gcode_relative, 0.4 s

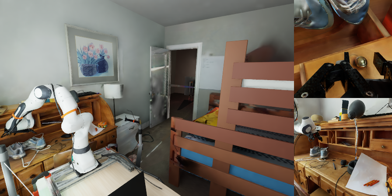R 663 376 369, 58 36 -73, -15 93 34, 47. Camera -1081 362 971, 68 -70 -21, -72 -70 0

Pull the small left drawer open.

G91 G1 X-0.1 Y0.5 Z-0.7 A0.1 B0.0 C0.0 S46.4
